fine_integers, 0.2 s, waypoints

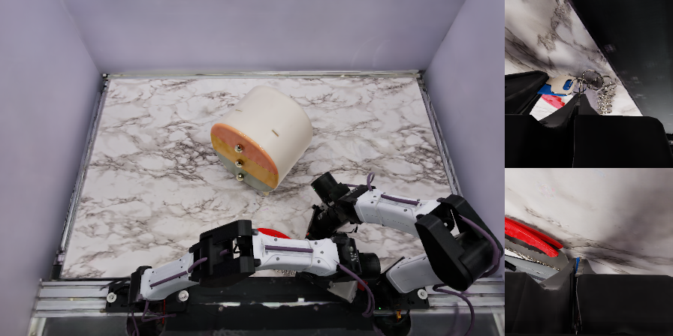R 124 -102 17, -8 42 -90, -42 -84 -35, 4. L 80 -78 30, 22 15 -97, -88 46 -13, 2. Camera -164 38 965, 49 0 -87, -1 -100 0
12443,-10207,1708,-26659,5585,2297,377,7968,-7781,3029,-15106,24488,158,231

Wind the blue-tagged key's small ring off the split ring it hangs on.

12064,-10139,1906,-26520,5545,2525,0,7913,-6755,2812,-15042,24291,812,0
